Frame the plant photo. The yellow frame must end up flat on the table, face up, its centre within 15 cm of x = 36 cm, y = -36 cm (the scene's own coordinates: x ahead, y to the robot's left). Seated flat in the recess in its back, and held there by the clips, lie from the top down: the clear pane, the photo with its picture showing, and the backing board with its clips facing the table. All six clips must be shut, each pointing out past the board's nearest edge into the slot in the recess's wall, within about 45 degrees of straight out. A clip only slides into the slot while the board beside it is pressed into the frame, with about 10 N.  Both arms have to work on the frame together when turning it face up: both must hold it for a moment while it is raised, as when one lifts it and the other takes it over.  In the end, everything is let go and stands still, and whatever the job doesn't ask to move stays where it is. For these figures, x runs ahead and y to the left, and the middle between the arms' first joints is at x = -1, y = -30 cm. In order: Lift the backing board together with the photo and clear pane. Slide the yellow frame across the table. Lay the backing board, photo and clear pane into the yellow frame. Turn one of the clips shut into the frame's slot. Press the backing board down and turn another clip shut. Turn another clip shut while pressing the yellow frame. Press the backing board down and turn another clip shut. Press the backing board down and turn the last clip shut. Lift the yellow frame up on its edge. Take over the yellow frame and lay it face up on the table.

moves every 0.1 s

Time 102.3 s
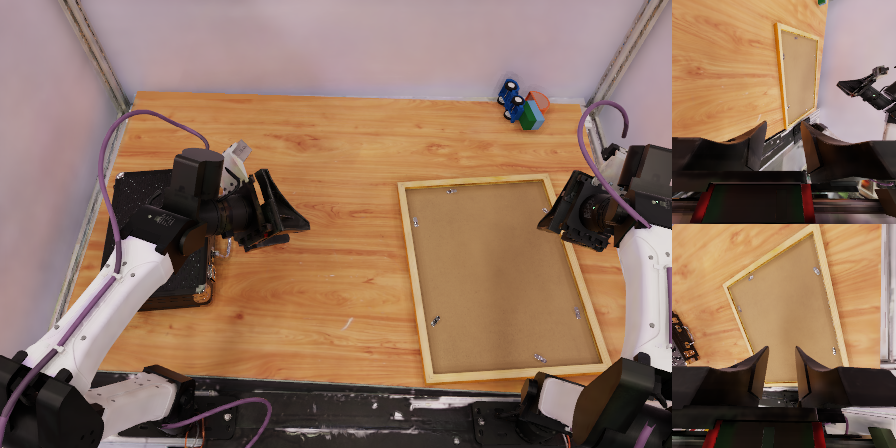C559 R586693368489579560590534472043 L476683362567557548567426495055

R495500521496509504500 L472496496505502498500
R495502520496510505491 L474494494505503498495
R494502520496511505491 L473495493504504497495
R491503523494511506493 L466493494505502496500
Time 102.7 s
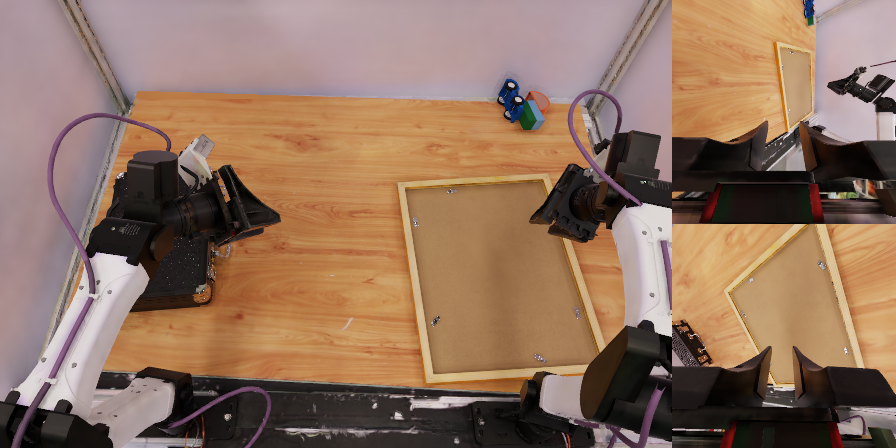C559 R584696372488583555586537464034 L467678363567551554565425490051

R492502519496509505500 L474496494503502497500
R490505522493511506490 L482497493503505497500
R487508524491513508490 L485498493502506496500
R482513532489516506491 L489501495500505497500
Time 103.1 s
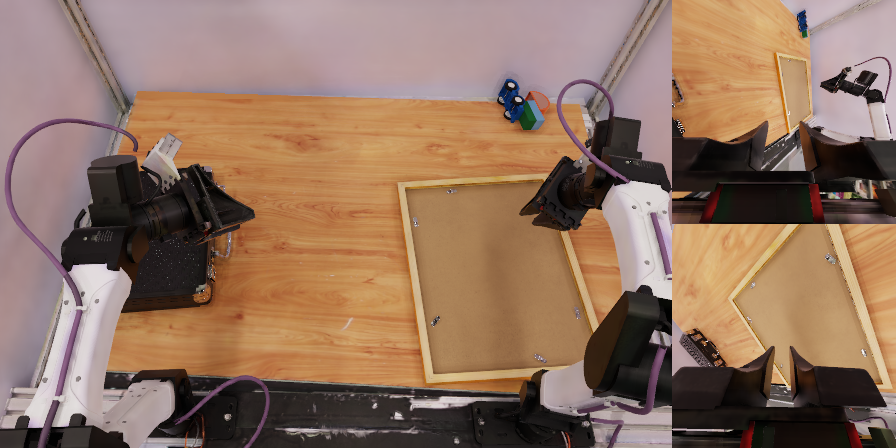C559 R580700379485586548578540452024 L456674363567544560562423487051

R479519533488519503500 L494502496499504498500
R485514524491517500500 L504503496499506499500
R486512526493519497500 L505504497498506499500
R488512529494521494500 L504504498498504499500
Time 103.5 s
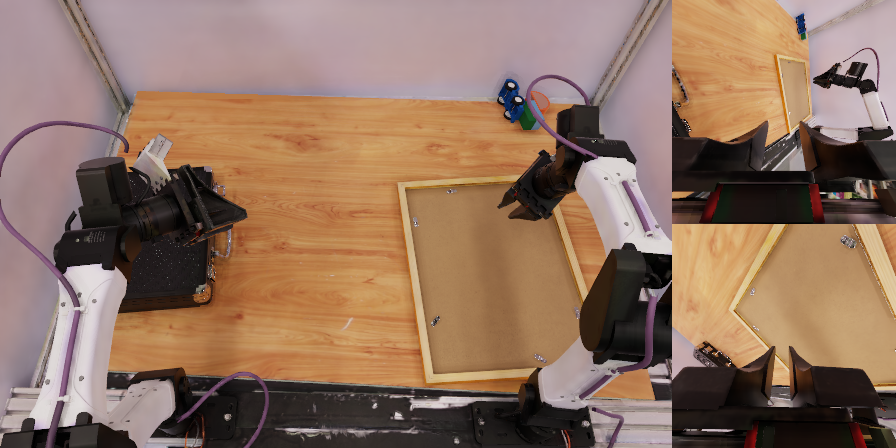C559 R574706386487591539569536438022 L455674362568543560562423486051

R489510528495518494500 L504504499498504499500
R487515529494519493500 L503504500498503499500
R488517529493521492500 L502504500498502500500
R491513526494519492500 L501503500
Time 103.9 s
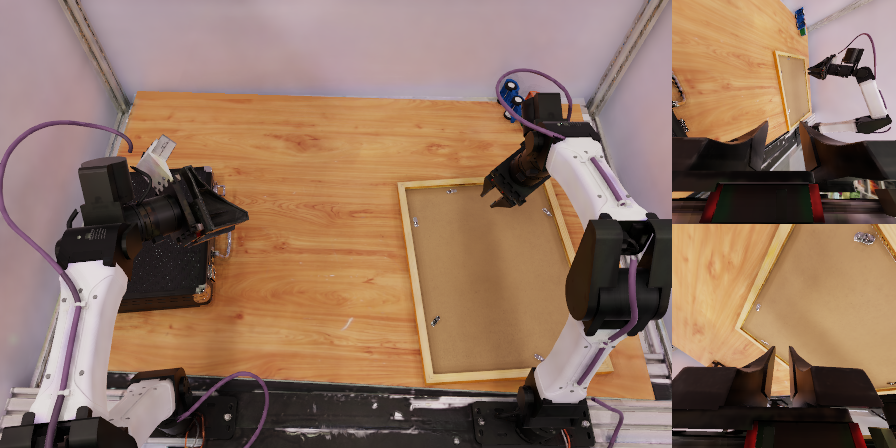C559 R569711394495594535562530427022 L455675362569543558561422485051

R488516525492520492500
R488518523490521492500
R491514520492519492500
R489518520491519492500
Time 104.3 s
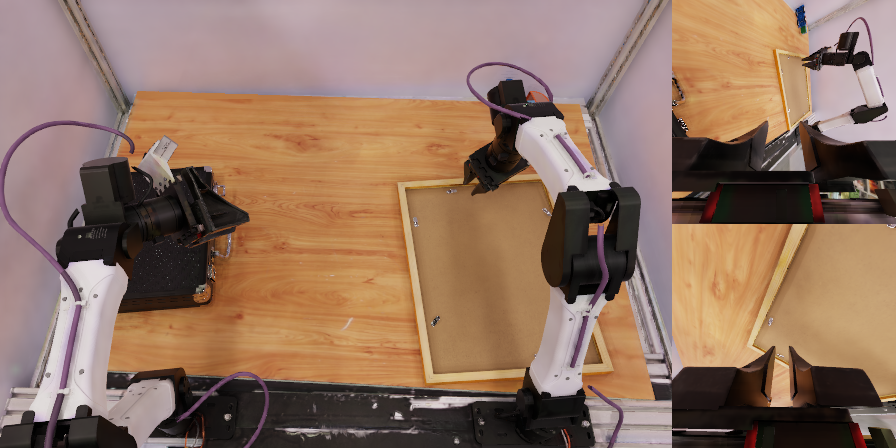C559 R563718406504596527549522416022 L455675362569544557561422485051

R490518514490519491500
R492515516490519491500
R493515511491516491500
R496514503491514492500
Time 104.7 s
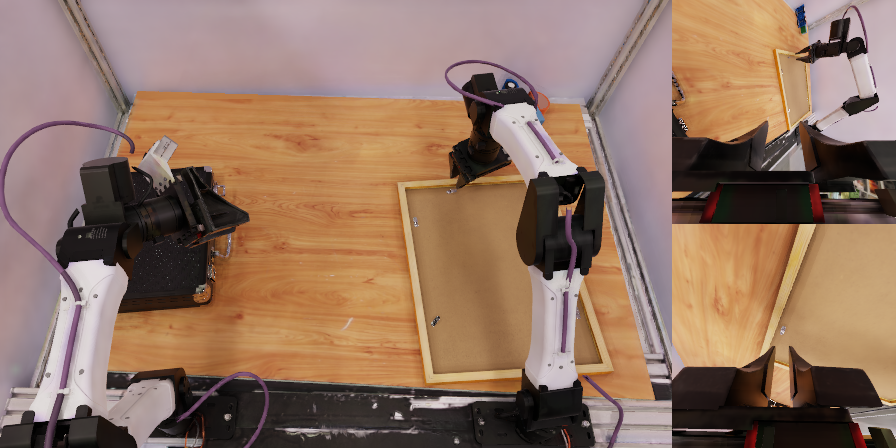C559 R558723414510597520537515408022 L455675362569544557561422485051

R499511499492512492500
R501508499493510492500
R501507498494508493500
R501507497494506493500
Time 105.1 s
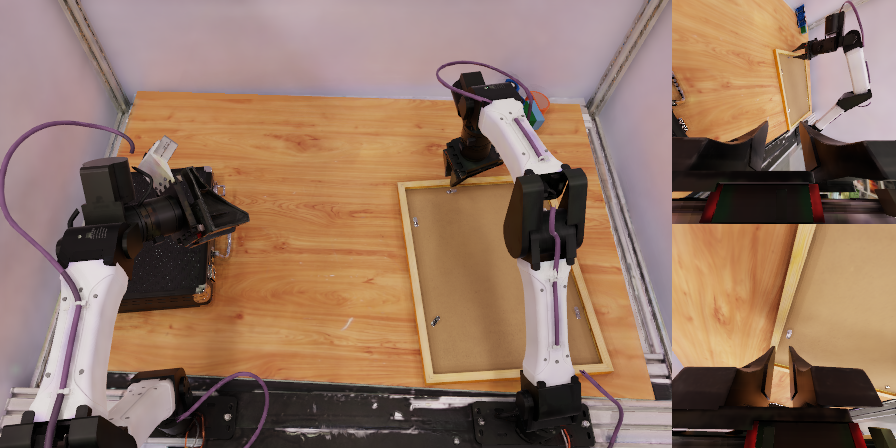C559 R556726416513598515529511405022 L455675362569544557561422485051

R502505494495504493500
R503505494496503493500
R504506492497502494500
R504507494497501494500
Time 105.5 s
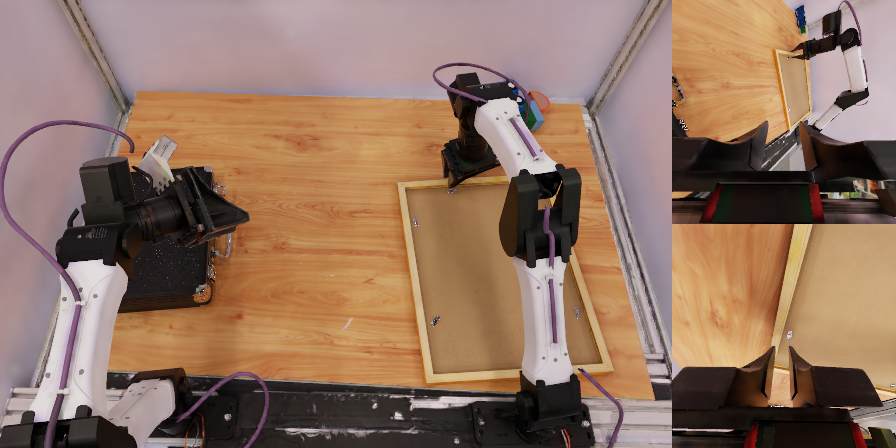C559 R556728417514598513527509404022 L455675362569543557561422485051

R504507494497501494500
R505507493497501494500
R505506494497501494500
R504505494498500494500
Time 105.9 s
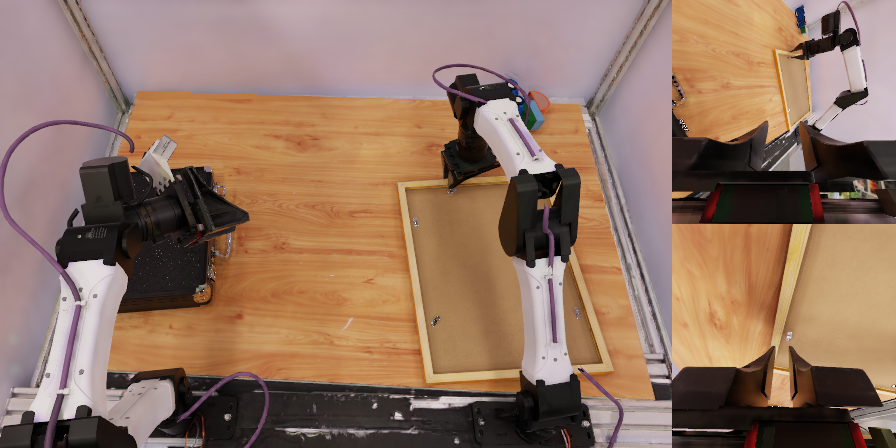C559 R556728416515598512526508404022 L455675362569543557561422485051

R504505493497500494500
R504504494498500494500
R504504493497500495500
R504504494498500496500
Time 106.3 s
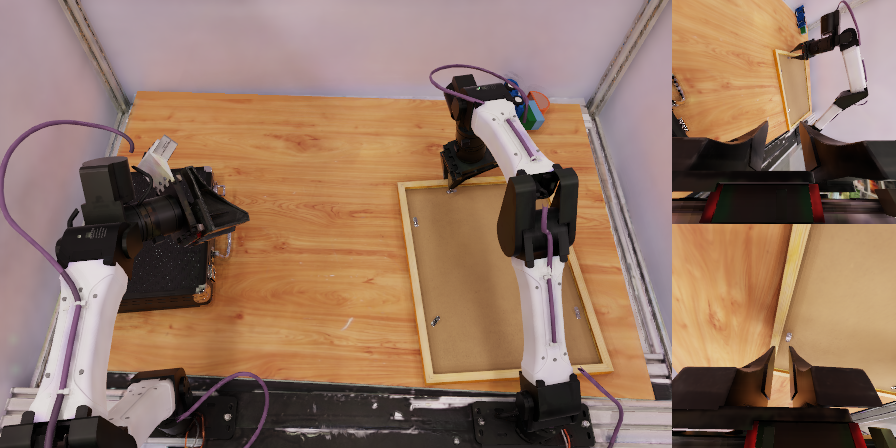C559 R556729416518598512527507404022 L455675362569543557561422485051

R503503495498501498500
R503503496
R501500498
hold
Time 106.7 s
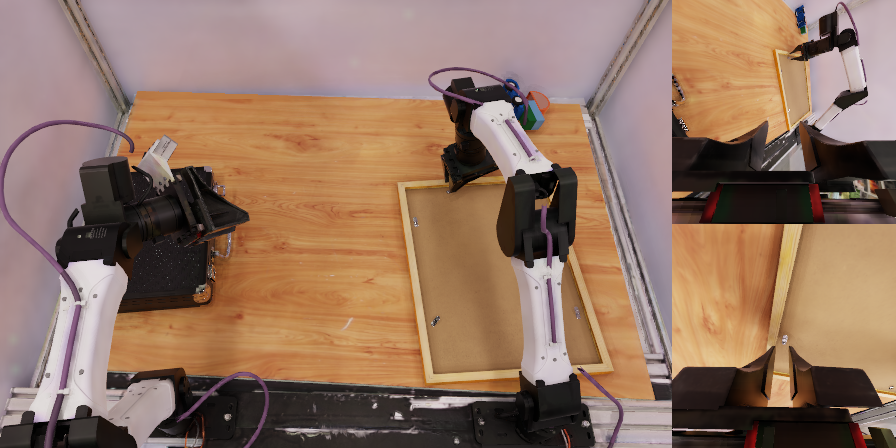C559 R557730415520597510526505404022 L455675362569543557561422485051

hold
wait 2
R500500498500503501500
R500500496499506501500
R500500495500509501500
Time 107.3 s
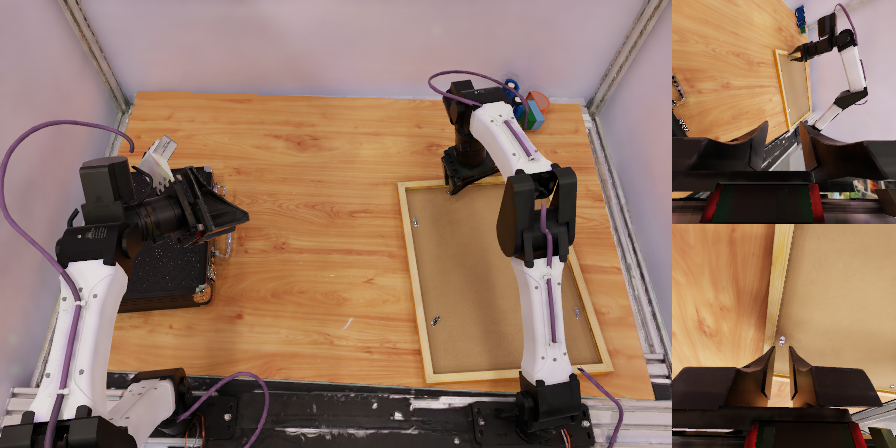C559 R557731414520598509524504403022 L455675362569543557561422485051

R499497496501511501500
R499500496500508501500
R498497500501505501500
R498495502
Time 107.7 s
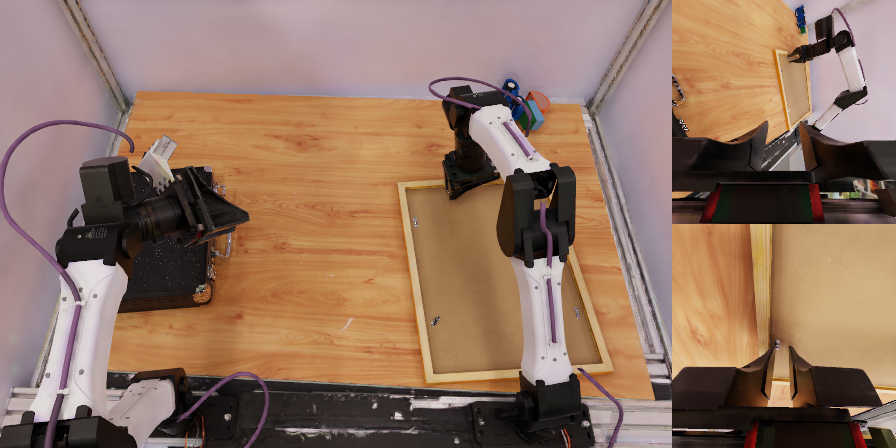C559 R557733412521598505516502401022 L455675362569543557561422485051

R498498501
R498501500500501500500
R498502500
R500500500
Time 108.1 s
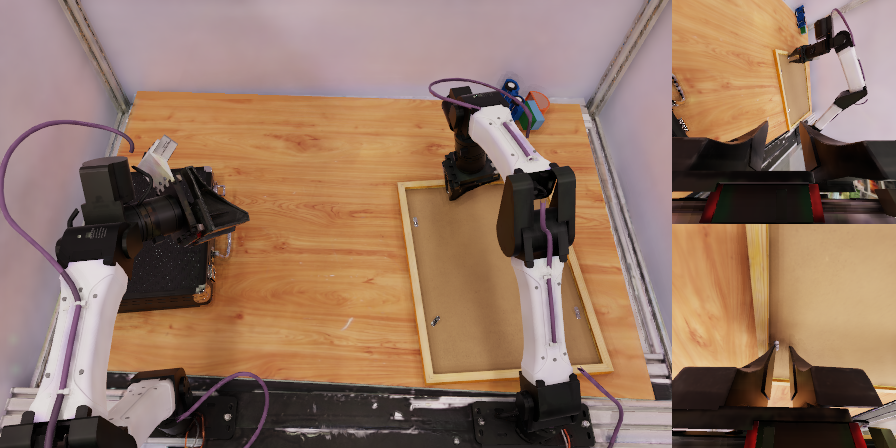C559 R558733412521598504515501401022 L455675362569543557561422485051

hold
hold
hold
R499499503500500500485
R498497505501500501485
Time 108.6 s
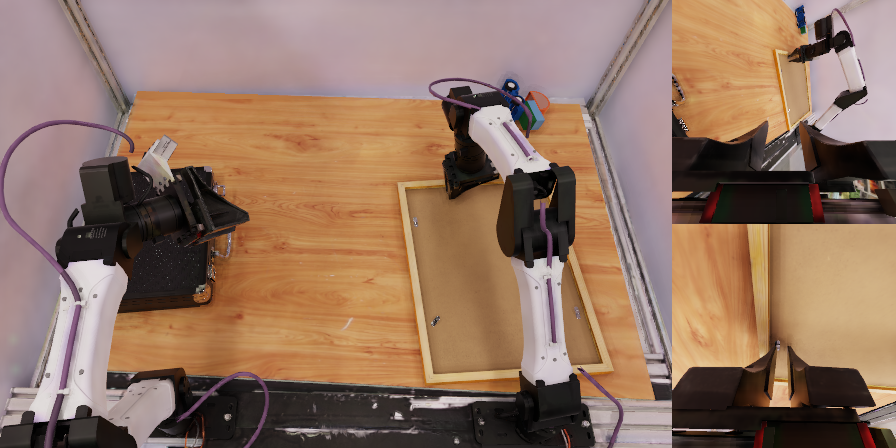C559 R557733412521598505515502401011 L455675362569543557561422485051

R498499505500499500490
R498501505499499500500
R498507503498499500500
R499513500496499500500
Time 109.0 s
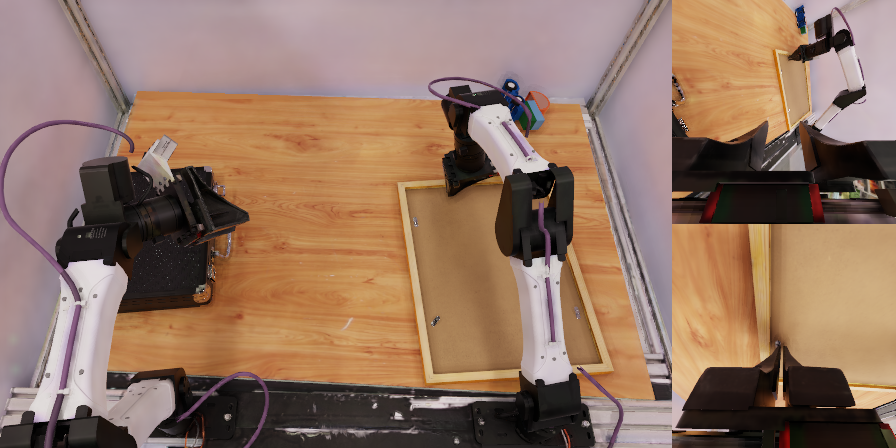C559 R557733413521598504515501401005 L455675362569543557561422485051

R500521496494492500500
R500529492491485499500
R500529493492479499500
R500529493492475500500
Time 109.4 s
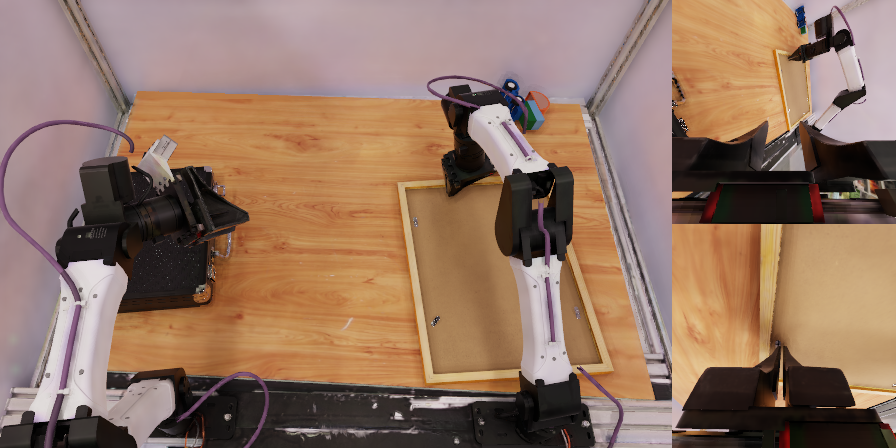C559 R557733413521598505521500402005 L455675362569543557561422485051

R500529492492472500500
R500529492492471500500
R500528491492470500500
R500529491491470500500
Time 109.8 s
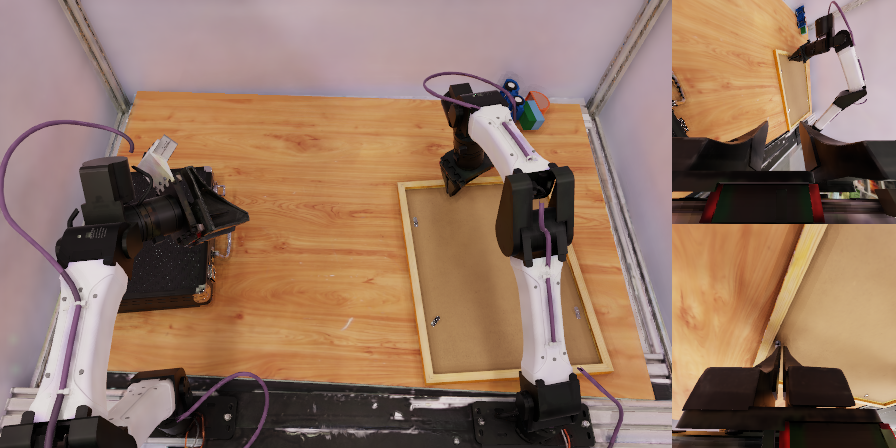C559 R557734413519598510546500411005 L455675362569544557561422485051

R500529490491470500500
R499529489491470500500
R499529489491470501500
R499529488491470501500
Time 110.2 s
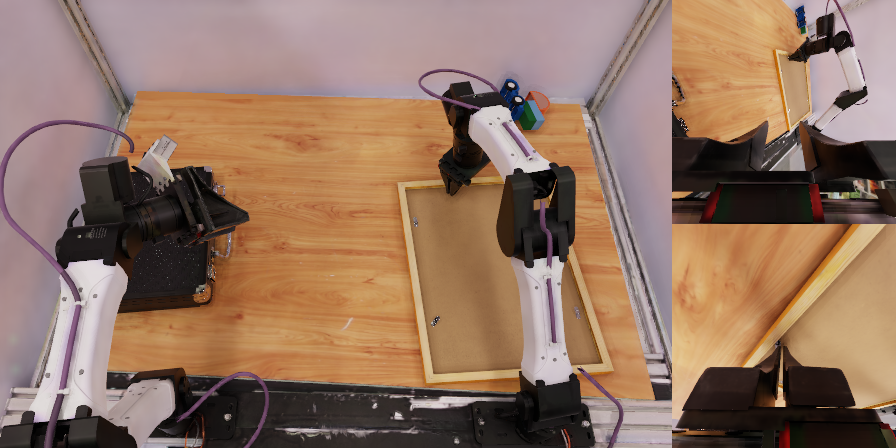C559 R557734414517597515566500425005 L455675362569544557561422485051

R499529487490470500500
R499529486490470500500
R499529486490470500500
R499529485490469500500
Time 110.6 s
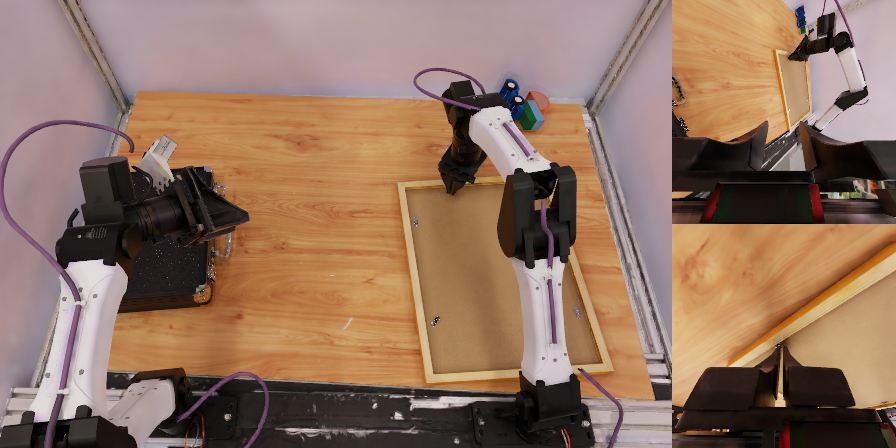C559 R557734415513597519582500443005 L455675362569544557561422485051

R499529485489469500500
R499529484489469500500
R499529483489469500500
R499529484489469500500
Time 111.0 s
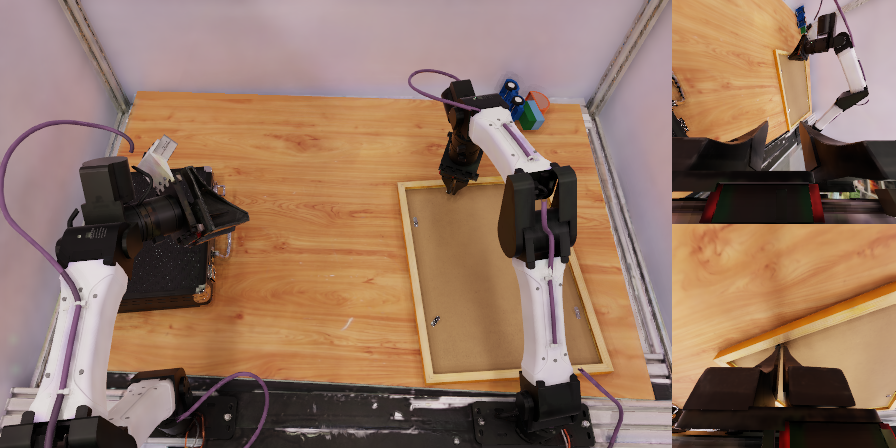C559 R557734415508597521594500465005 L455675362569544557561422485051

R499529483489469500500
R499529483489469500500
R500529482489469500500
R500529482489469500500
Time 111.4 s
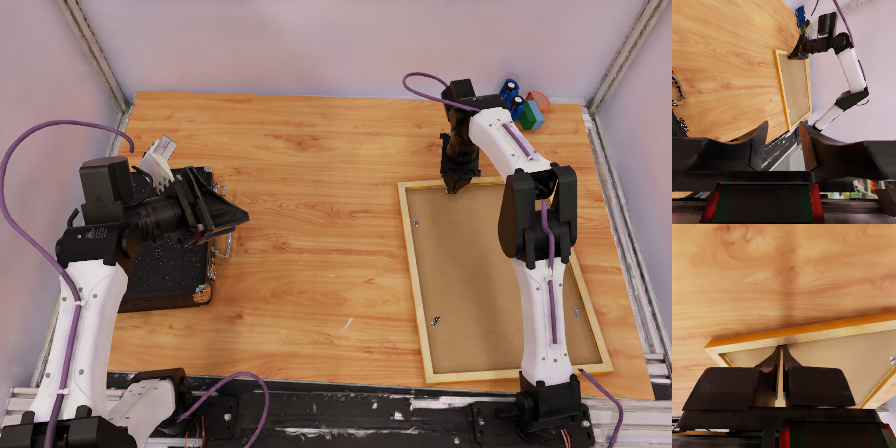C559 R556734415503597523599500489005 L455675362569544557561422485051

R500529481489476500500
R501529481489483499500
R499517488493490500511
R498504494497493501511
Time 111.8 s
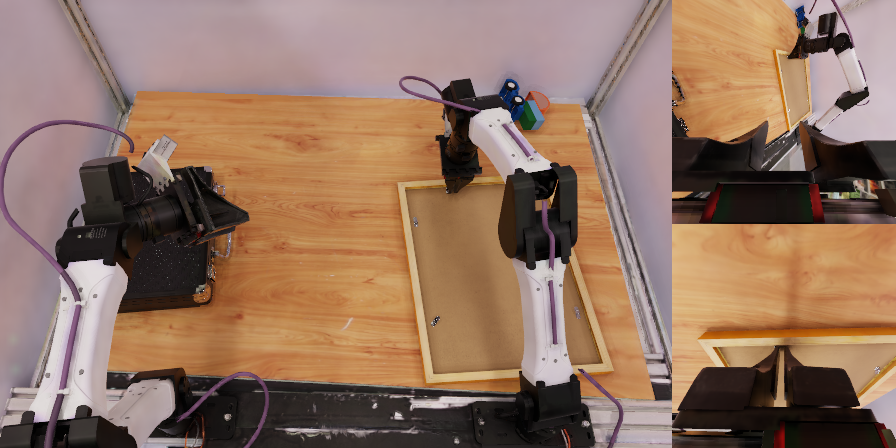C559 R556734416501597523600498503011 L455675362569544557561422485051

R497495499500495502508
R493486503503496504500
R493482503503496504500
R493478502502496504500
R489476496502496504500
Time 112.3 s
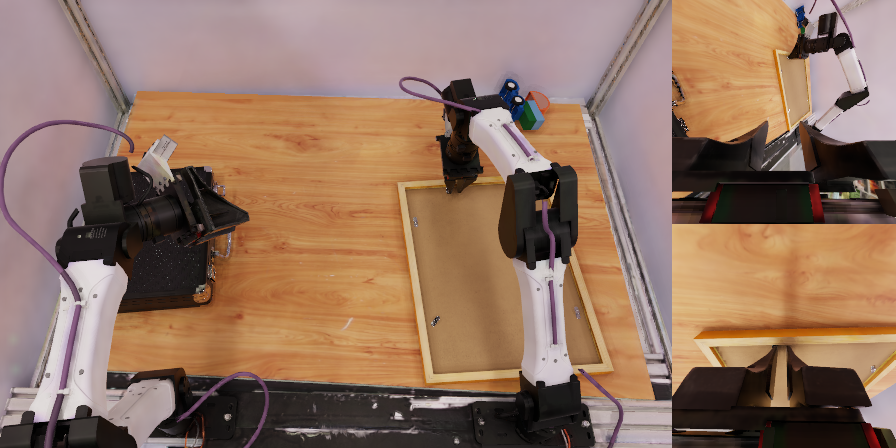C559 R557733416502597523600497504015 L455675362569544557561422485051

R485473493503496504500
R475473486505495504500
R467473478506495505505
R466473481507496505505
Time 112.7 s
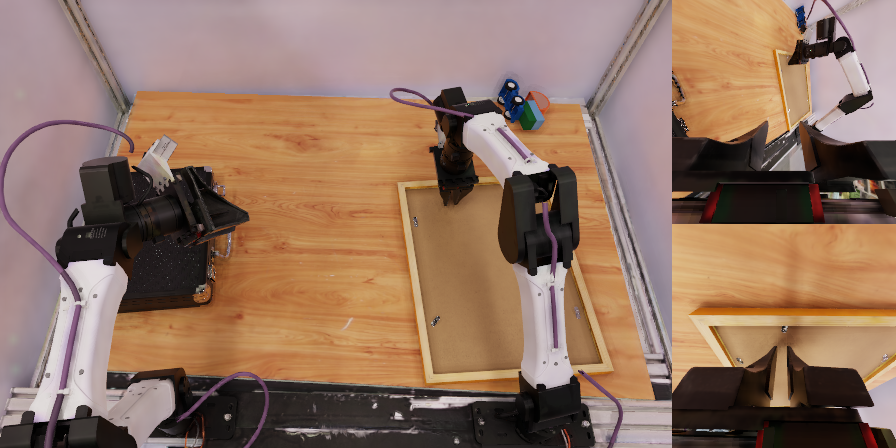C559 R552732405502599516600497508018 L455675362569544557561422485051

R464474486509498506500
R467477492510499507500
R471481491509500506500
R475481496509500506500
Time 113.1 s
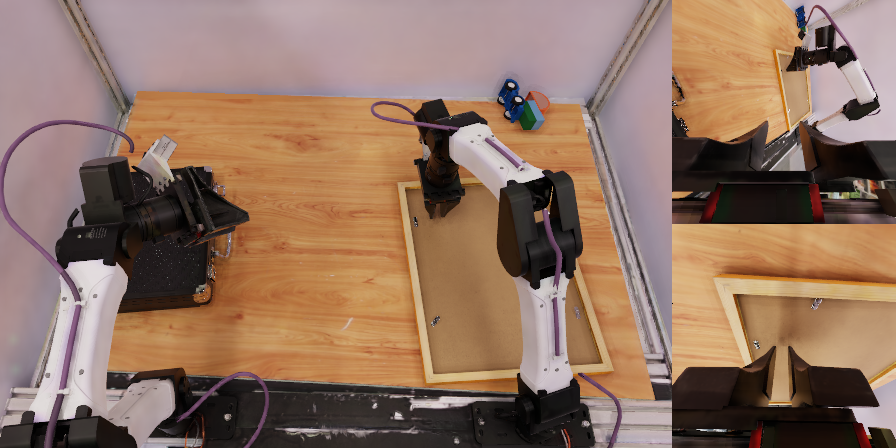C559 R545731398501599517599497510020 L455675362569544557561422485051

R477482501510500506500
R480483504509500506500
R482485504509500506500
R483484506509500505500
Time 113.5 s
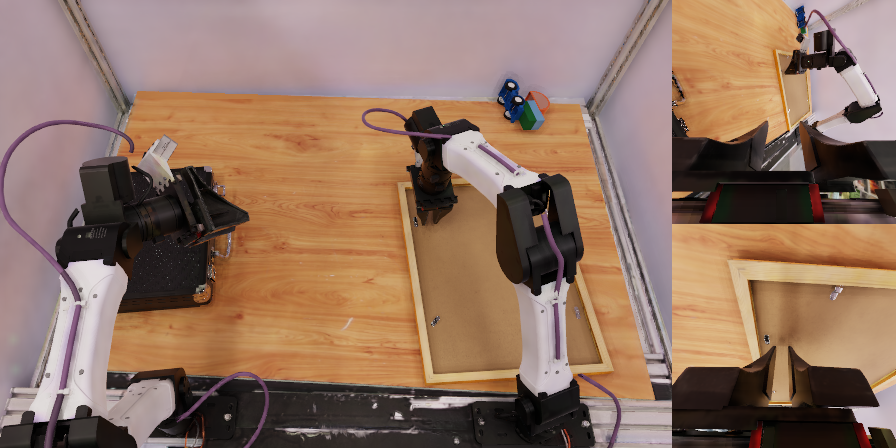C559 R541732394500599517599498511020 L455675362569544557561422485051

R484484506509500505500
R485483507509500505500
R487486509509500505500
R489488511508500505500
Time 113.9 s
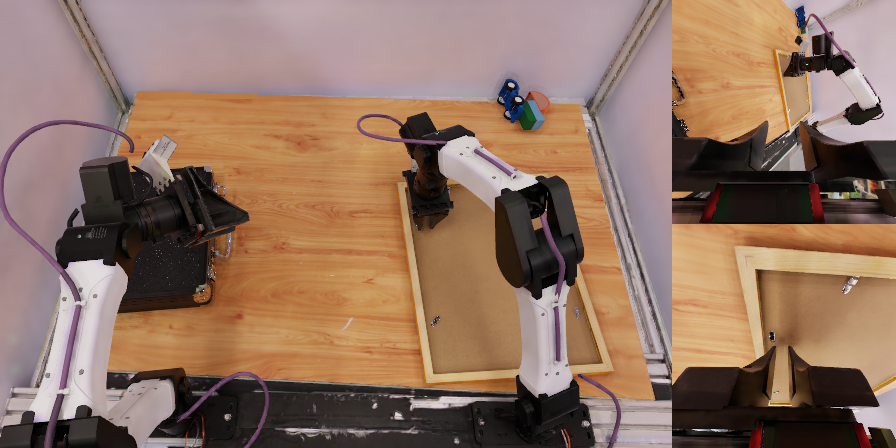C559 R539732392500598518599499511020 L455675362569544557561422485051

R490488513508500505500
R491487514508500505500
R491487513508500505500
R492486512508500504500
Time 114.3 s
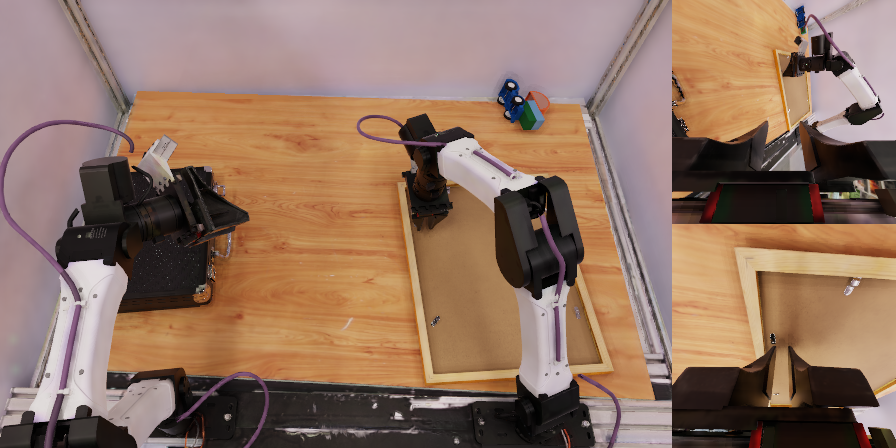C559 R539733392499598518599499510020 L455675362569544557561422485051

R492485513508500504500
R491484513508500504500
R491483513508499505500
R492484512507499504500
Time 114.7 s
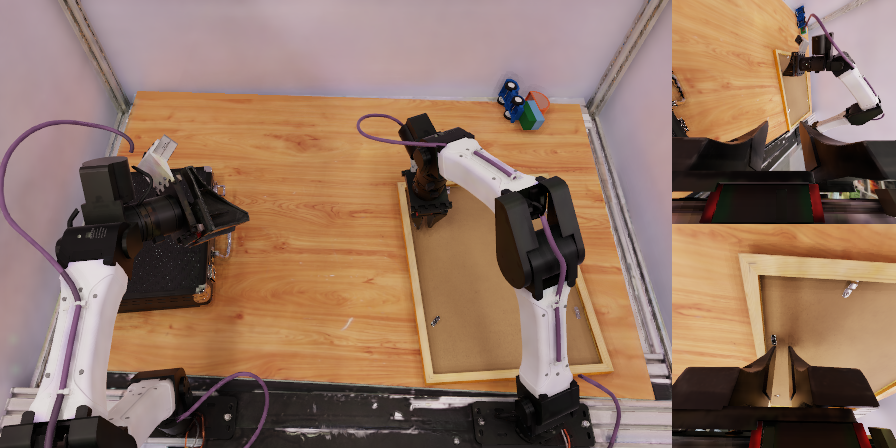C559 R538733393499598520599499510020 L455675362569544557561422485051

R493487509505499504500
R495492506503499502500
R496497503
R497499502
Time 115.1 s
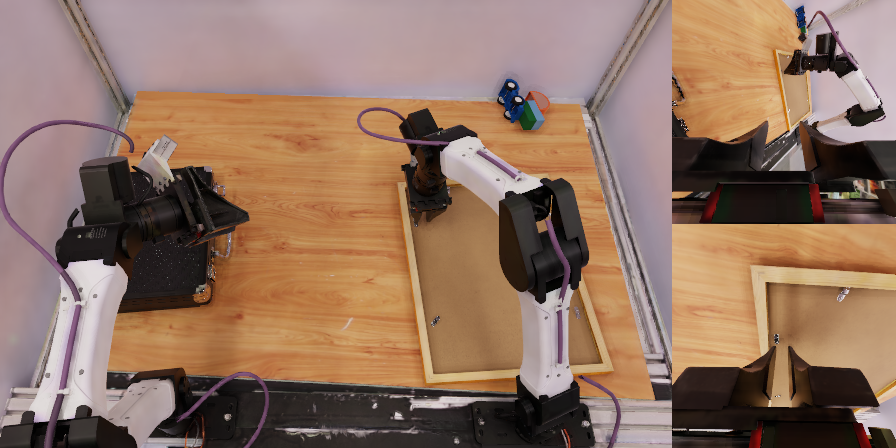C559 R537730395497597525599501510020 L455675362569543557561422485051

R498499502
R499499502
hold
hold
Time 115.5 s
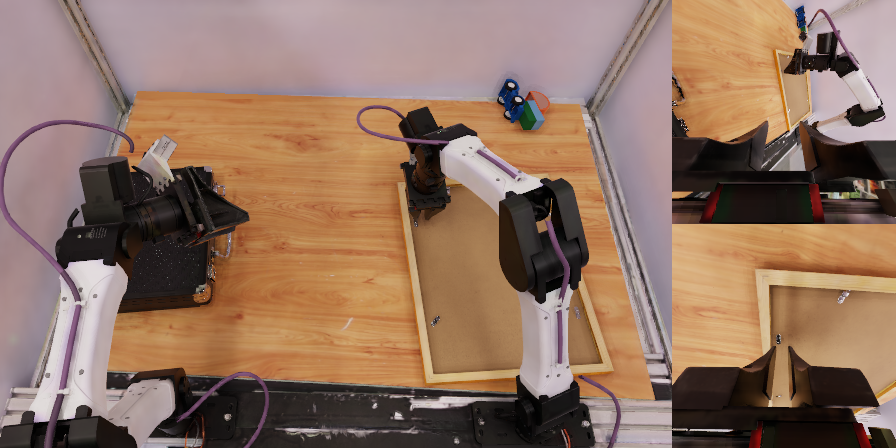C559 R536729395496597526599502511020 L455675362569543557561422485051

R501502500
R501502499
R501502499
R501502499
R501502499
R501502499
R501502499
R501502499
R501502499
R501502499
R500505499498503500500
R499507498497505501500
R499508498497506501500
R499511497496505500500
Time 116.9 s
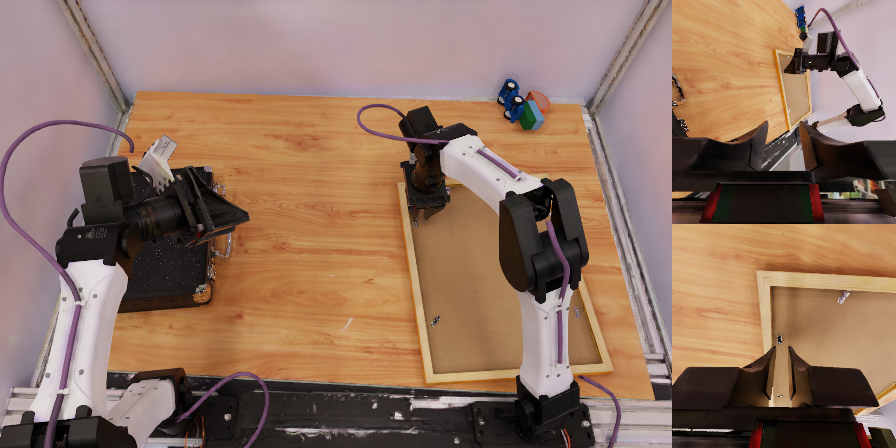C559 R536729396495596526600502510020 L455675362569543557561422485051

R501514496496504499500
R501515496496503499500
R501515495496503499500
R502516495495503499500
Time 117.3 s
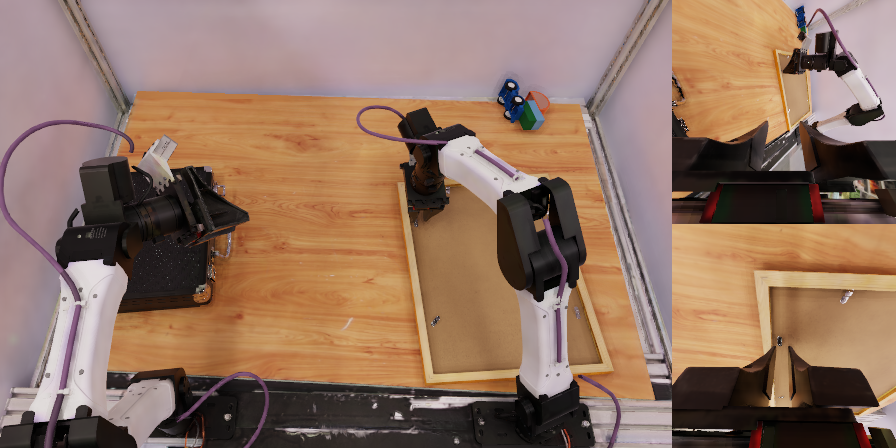C559 R536730395496597525600502508020 L455675362569543557561422485051

R502517494495502498500
R502519494495502498500
R502518494495502498500
R502516495495502498500
